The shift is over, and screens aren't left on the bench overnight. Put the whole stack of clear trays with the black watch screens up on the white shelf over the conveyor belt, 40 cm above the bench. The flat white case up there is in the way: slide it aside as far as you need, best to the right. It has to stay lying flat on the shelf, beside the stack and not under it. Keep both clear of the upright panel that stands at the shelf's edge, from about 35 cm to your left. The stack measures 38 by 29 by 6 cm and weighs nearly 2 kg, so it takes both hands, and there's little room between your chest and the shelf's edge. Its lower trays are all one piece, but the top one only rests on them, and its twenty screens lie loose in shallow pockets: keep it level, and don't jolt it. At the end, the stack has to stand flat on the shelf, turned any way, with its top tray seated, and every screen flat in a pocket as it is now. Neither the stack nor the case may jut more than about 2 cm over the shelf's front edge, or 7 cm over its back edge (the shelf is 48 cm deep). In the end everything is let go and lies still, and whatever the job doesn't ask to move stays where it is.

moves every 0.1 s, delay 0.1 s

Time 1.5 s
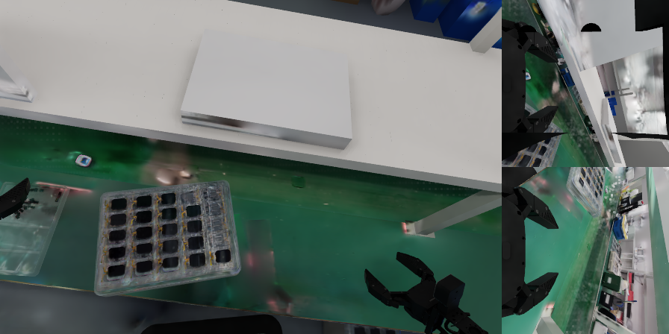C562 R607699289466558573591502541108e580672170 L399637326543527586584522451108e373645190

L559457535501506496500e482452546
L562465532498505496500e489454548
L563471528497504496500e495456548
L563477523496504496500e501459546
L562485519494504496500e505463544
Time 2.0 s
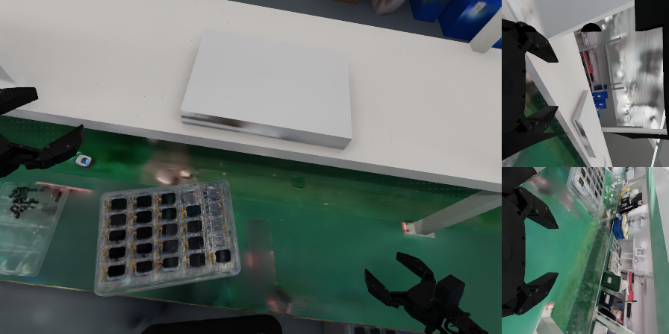C562 R607699289466558573591502541108e580672170 L431617343552524582582514444108e365622213

L559491515493503497500e509466541
L553495511493501498500e511470536
L547498508494501499500e512475531
L541501505495501499500e512480527
L533503503495501499500e511485521
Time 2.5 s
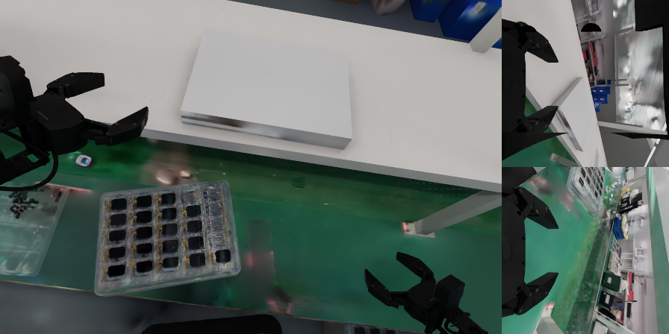C562 R607699289466558573591502541108e580672170 L458614349556530577580503440108e370607232

L523504502496500500500e509489516
L513502502e505494509
L505500501e502498504
hold
hold
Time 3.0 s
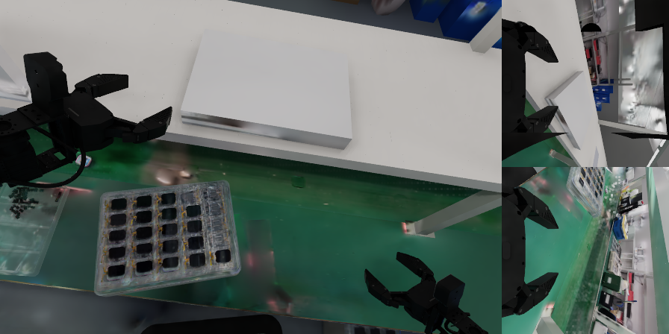C562 R607699289466558573591502541108e580672170 L467615350556533576580501440108e373602238

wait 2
L502501505499500500460
L504503511499500500460
L505504514500500500460
L503505514500500500460
L503505514500500500460
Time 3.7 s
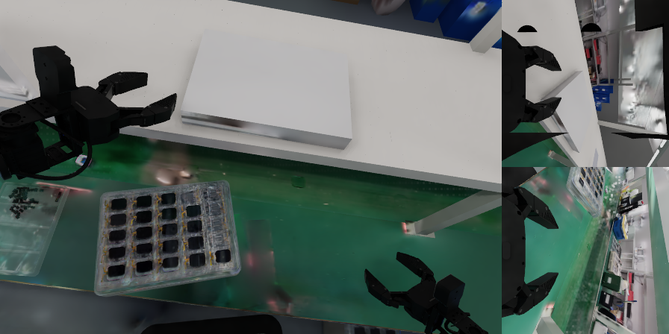C562 R607699289466558573591502541108e580672170 L468615354557533575580500440068e375601241

L503504515500500500460
L504505514499500500460
L503505514500499500463
L504505514500500500475
L504506514500500501489
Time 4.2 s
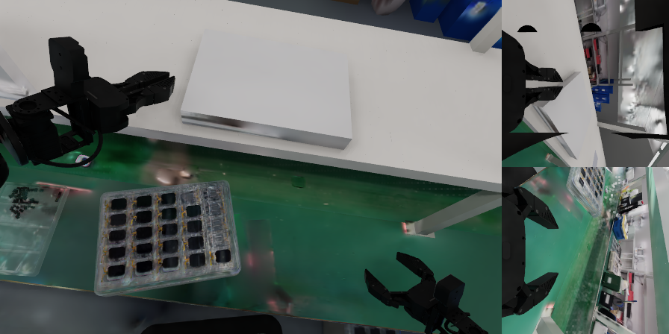C562 R607699289466558573591502541108e580672170 L471617360557533575580500440006e378600246

L503506514
L504506514
L504507514
L505507513
L504507513
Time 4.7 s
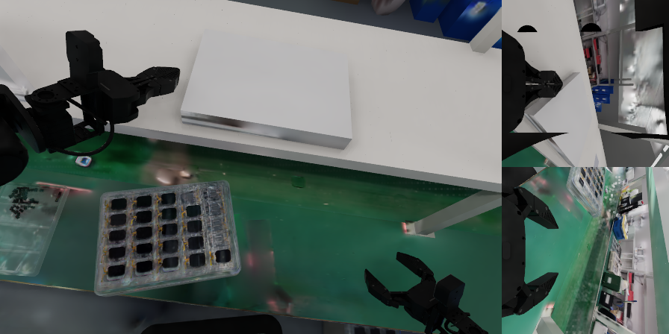C562 R607699289466558573591502541108e580672170 L473619368557533575580500440000e382599252

L505508512
L505508512
L505509512
L505508512
L505508512
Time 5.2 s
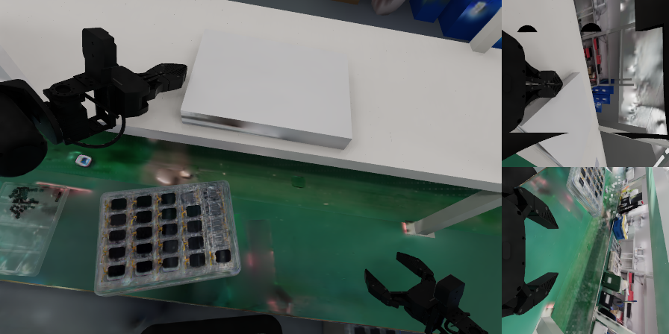C562 R607699289466558573591502541108e580672170 L476622373557533575580500440000e385599257

L506508511
L506508510
L507506506
L506503504
L508502501
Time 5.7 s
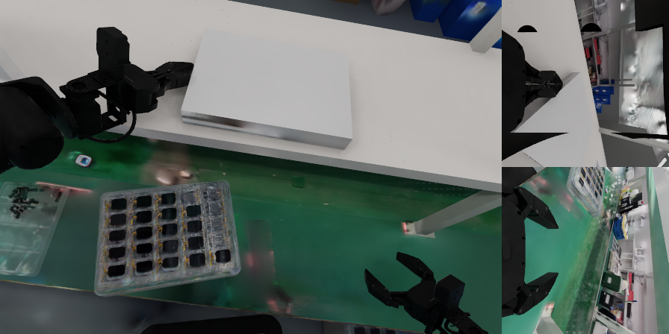C562 R607699289466558573591502541108e580672170 L479625377556533576580501440000e389600261

L509501500
L511500499
L512500499
L514500499
L516500499
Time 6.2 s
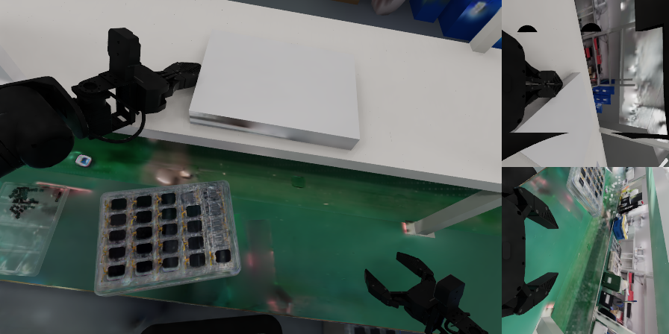C562 R607699289466558573591502541108e580672170 L483625378556534576580501440000e391599263

L517500499
L516500500
L516500500
L516500500
L516500499
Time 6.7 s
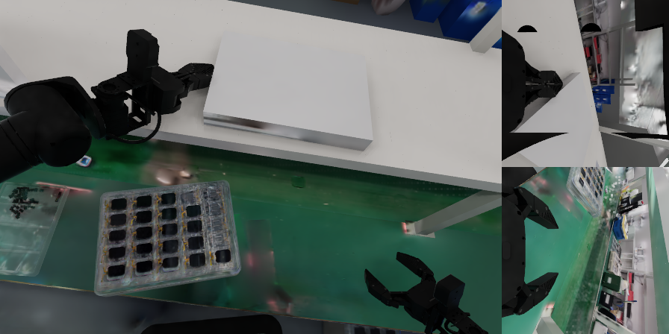C562 R607699289466558573591502541108e580672170 L491625378556534576580501440000e395599266

L516500499
L516500499
L516500499
L516500500
L516500500
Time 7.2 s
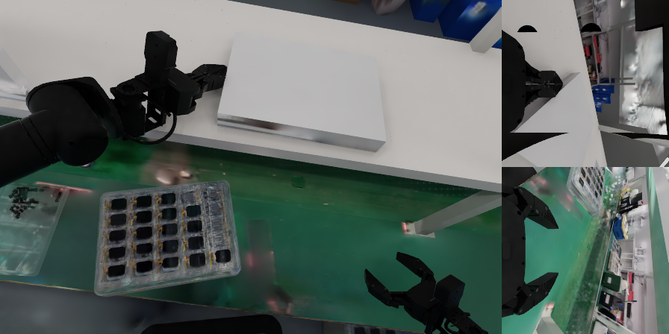C562 R607699289466558573591502541108e580672170 L498625378556534576580501440000e399598269

L516500499
L516500499
L516500499
L516500499
L515500500
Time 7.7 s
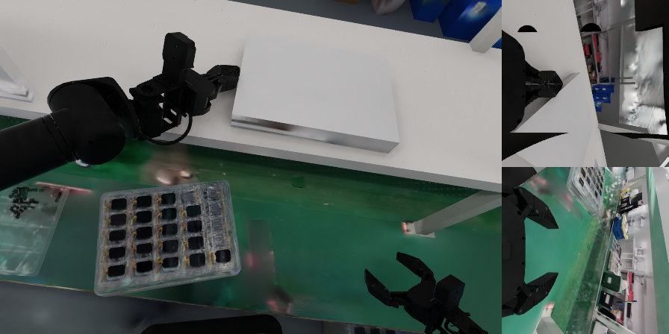C562 R607699289466558573591502541108e580672170 L505625378556534576580501440000e404598272

L516500500
L516501499499500500500
L516501499
L516500499
L516500500
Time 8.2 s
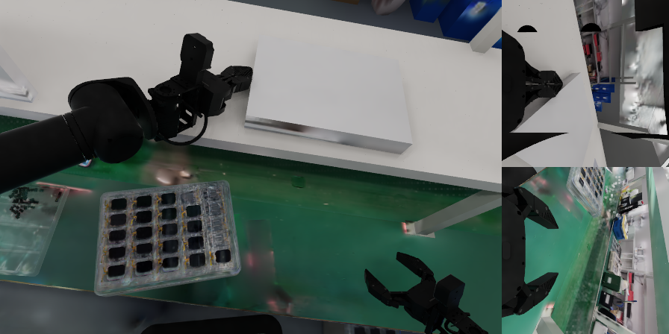C562 R607699289466558573591502541108e580672170 L512625378556534576580500440000e409597274

L516500499
L516500499
L515500500
L516500500
L515500500
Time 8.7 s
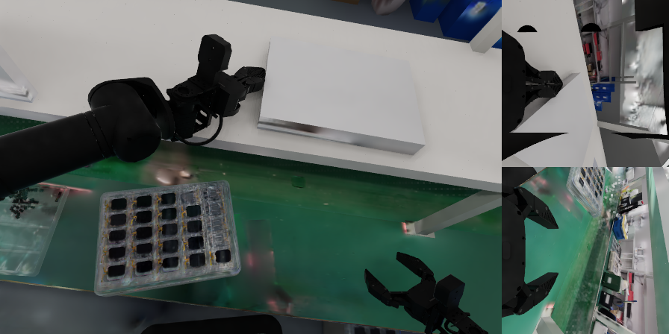C562 R607699289466558573591502541108e580672170 L520625379556534576580500440000e414597277

L516500499
L516500499
L516500499500500499500
L516500499
L516501500
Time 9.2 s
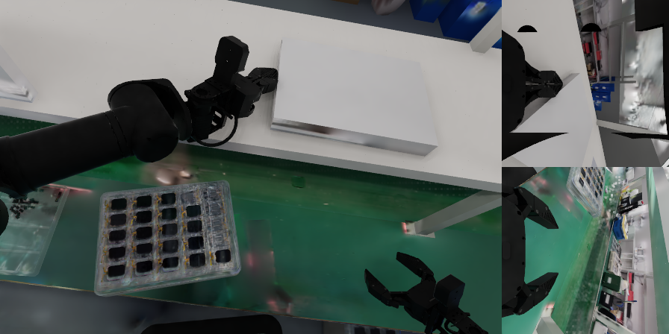C562 R607699289466558573591502541108e580672170 L527625379556534576581500441000e420597279

L516501499
L515501499
L515500500
L516500500
L510500499
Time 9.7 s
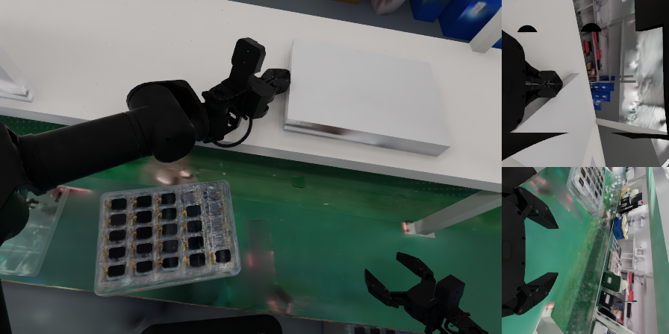C562 R607699289466558573591502541108e580672170 L534625379556534576581500441000e426597280

L509501499
L510501500
L511501499
L510499498
L509498499e506506503
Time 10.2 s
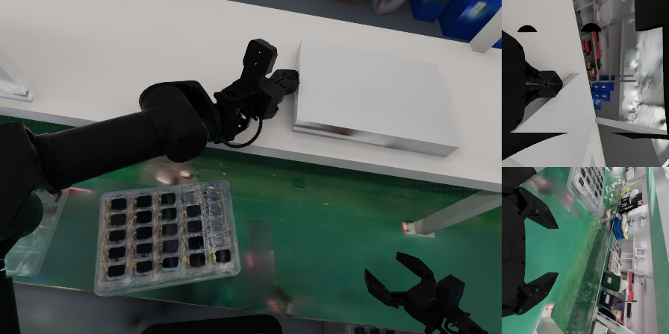C562 R607699289466558573591502541108e580672170 L539625379556534576581500441000e430598281

L508498498e505507503
L502494496
L498490494
L495486493
L494484494
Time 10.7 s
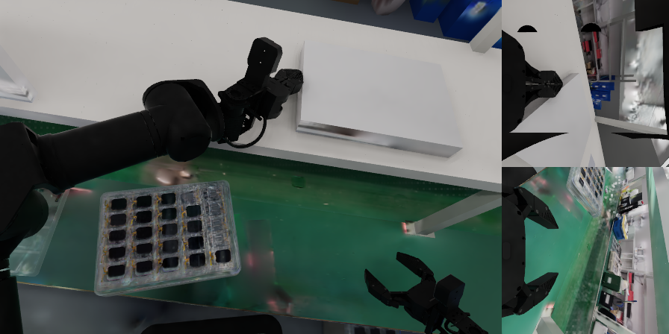C562 R607699289466558573591502541108e580672170 L540623377556534575580499441000e430599281

L494485495
L497490496
L499495498
L500499499
hold
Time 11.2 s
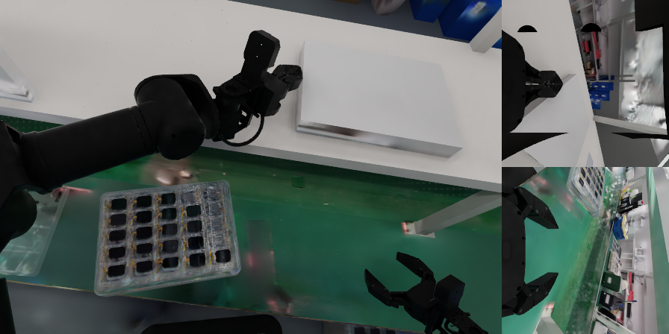C562 R607699289466558573591502541108e580672170 L538619376556534576580499441000e427596280

hold
L498498500e498499500
L495495501503501500500e493502499
L490491502505502498500e486505499
L484490502506504497500e479510498
L479490501508506497500e473513497
L474487499510507496500e468516495
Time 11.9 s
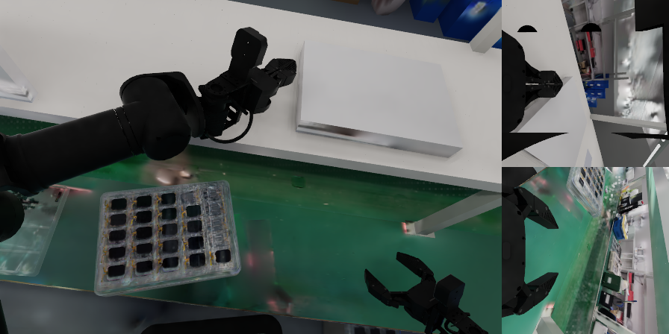C562 R607699289466558573591502541108e580672170 L533614376560526575578503437000e421599279

L471487494512508496500e464518492
L467488489514508497500e461521489
L465490483515509499500e459522485
L463492476516511501500e458523481
L461495469517511503500e457523476
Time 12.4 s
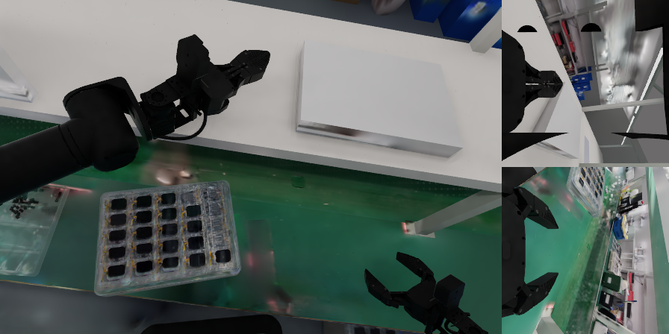C562 R607699289466558573591502541108e580672170 L517607371572506569567519428000e402608273

L461502463517511505500e458523472
L463508456517511508500e460521468
L465515452517510510500e463520465
L467521449517510512500e466518462
L470528448515510515500e470515461
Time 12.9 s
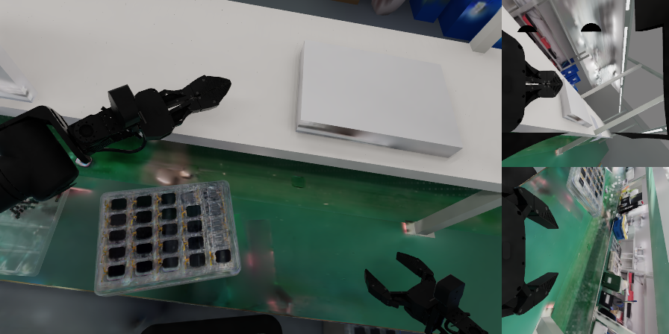C562 R607699289466558573591502541108e580672170 L498609349584498553547551428000e382618257

L471532450514509516500e474512461
L474534451513509516500e478509462
L476538455510508517500e482507464
L478537460509506516500e486505467
L481533466507505514500e489503471
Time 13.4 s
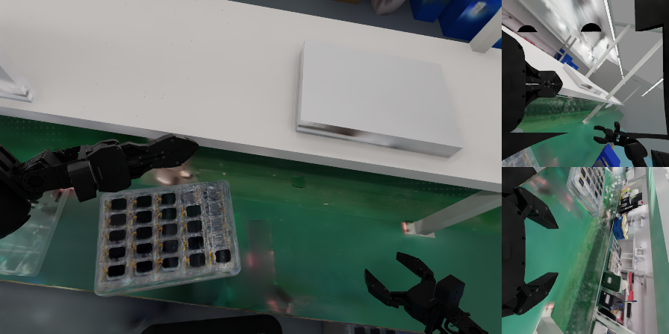C562 R607699289466558573591502541108e580672170 L485626325590514541516577438000e371623238

L485529473505505512500e492502477
L489521480504503510500e495501484
L493513488502502506500e497501489
L497505495e499500496
L499502499
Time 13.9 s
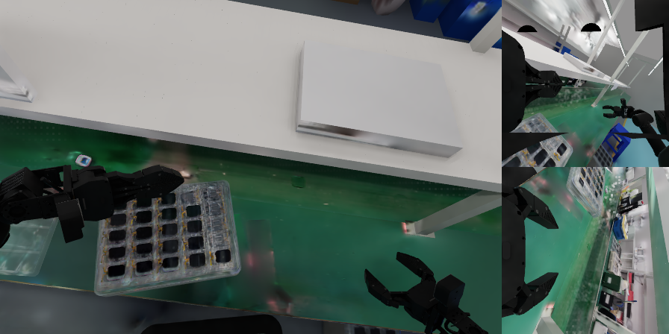C562 R607699289466558573591502541108e580672170 L479637314589526537499582443000e368624229

hold
hold
hold
L495505506501498501500e500501499
L483515522503494502500e500503499
L466530541505489505500e500505499
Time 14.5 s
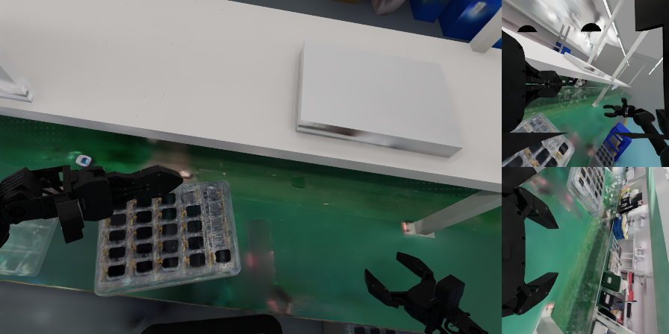C562 R607699289466558573591502541108e580672170 L477638316588527539499583445000e368624229

L448547554506485508500e500508499
L433561558507483511500e500510498
L421573555507482514500e500511498
L413580545506483517500e500511497
L411582530504486519500e500510497
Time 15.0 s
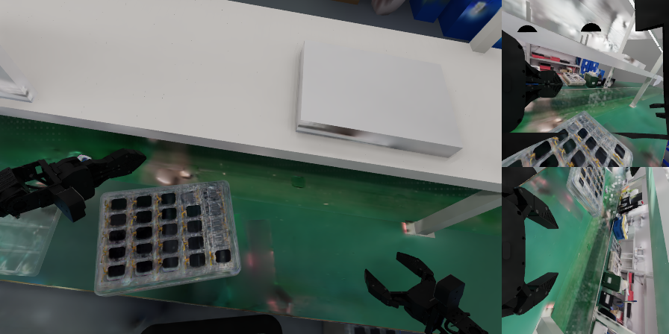C562 R607699289466558573591502541108e580672170 L446665342568535564495590457000e368628228

L414579516502489518500e500510496
L424569505500492516500e500509497
L441555499499494513500e500507497
L464533497499497508500e500504498
L486514498499499503500e500502499
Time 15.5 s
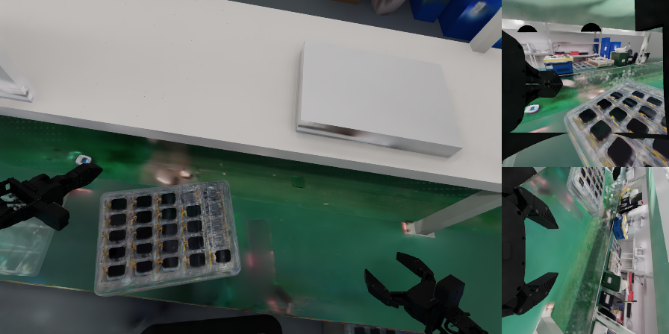C562 R607699289466558573591502541108e580672170 L410698347546549574476587457000e368632226

L498503500
hold
hold
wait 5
R497500504501499500500e501502502
R489501517504495502500e505506510
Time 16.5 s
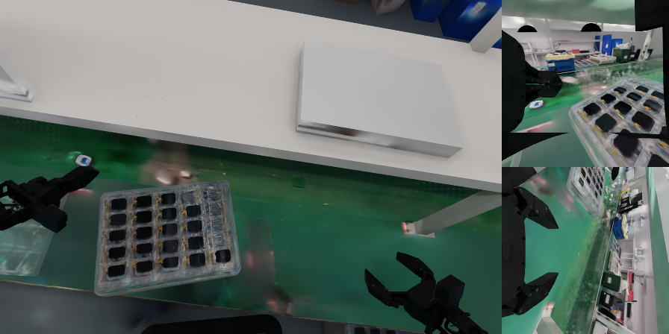C562 R607699289465558574591502541108e580672171 L408700347545550574475587457000e368632226

R477501534508490503500e510512520
R463500549511485504500e514516531
R450498558514481505500e517519540
R440496563516478504500e519518547
R432495562516476503500e520516553
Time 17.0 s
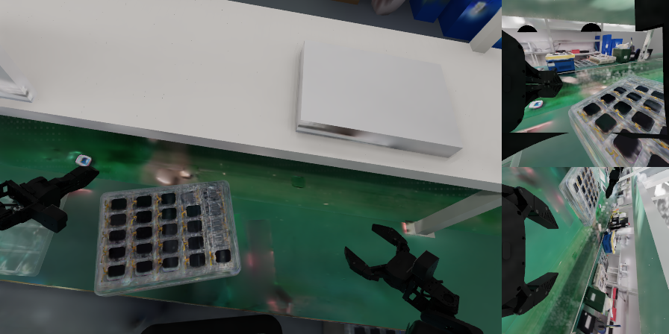C562 R591698309446543572579497561108e585678184 L408700347545550574475587457000e368632226

R428494556516475501500e521512557
R428495548515475499500e520507557
R432498538513476498500e519501556
R440501528512478496500e518497553
R450504519511480494500e516493547
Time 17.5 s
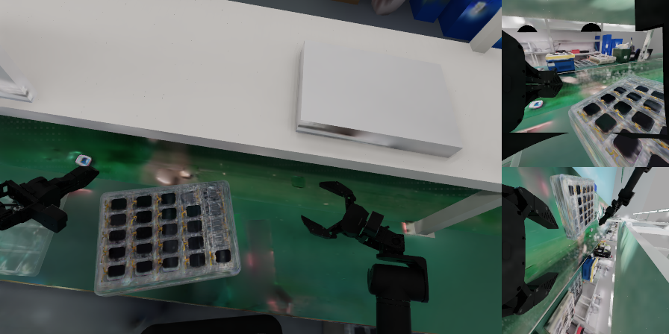C562 R556696332419526552547477585108e595682210 L408700347545550574475587457000e368632226

R462507513509483493500e514491541
R473508508507486494500e512490533
R483508504505490495500e509492524
R491505502503494497500e505495514
R497502501e502498505
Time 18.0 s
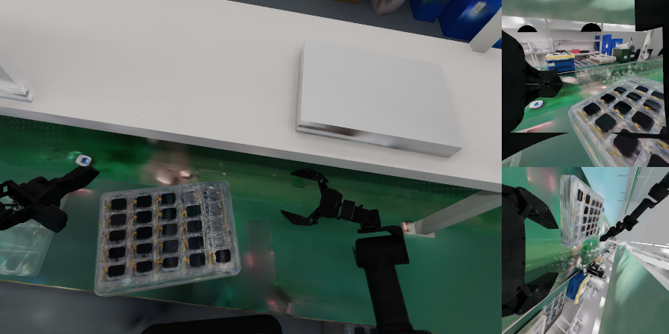C562 R541699337411528535523462590108e600678227 L408700347545550574475587457000e368632226

hold
hold
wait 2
R497501502500500499500e500500502
R489502509503500497500e499499508
R477502518507499494500e497498518
